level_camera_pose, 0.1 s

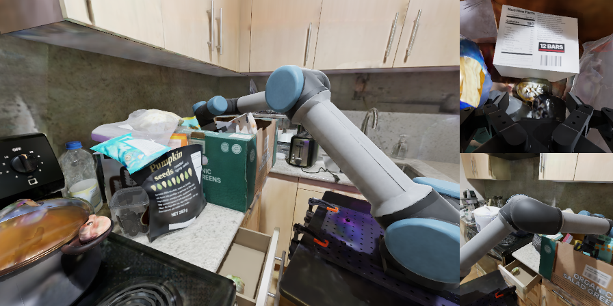R -28 325 867, 41 90 -16, 7 -20 -98, 85. Camera 885, 0 31 95, 100 -1 0
R493581467541590484507480402085

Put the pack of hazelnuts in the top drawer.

R496591466540590484507479402085
